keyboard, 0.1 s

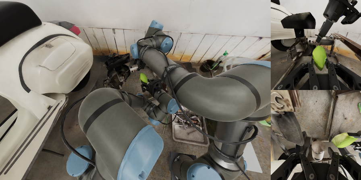R -19 555 536, -40 91 -16, 37 0 -93, 74. L 43 595 425, -45 30 84, 87 -4 49, 42. Camera 953, -4 86 50, 100 5 0

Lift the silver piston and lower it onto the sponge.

R> a1 f1 L> x40
